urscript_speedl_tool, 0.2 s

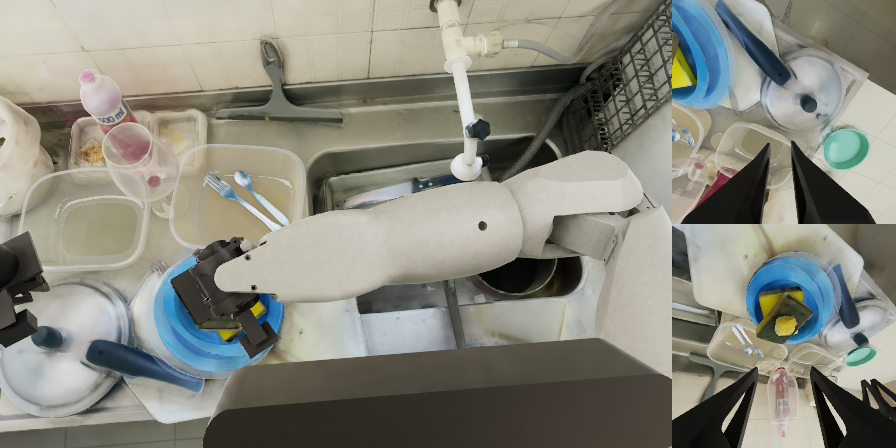R -166 775 164, -25 95 18, -82 -11 -57, 62. L -435 808 158, 7 99 -12, -87 0 -49, 24. Camera 1012, 0 95 30, 100 0 0

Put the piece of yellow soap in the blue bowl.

halt
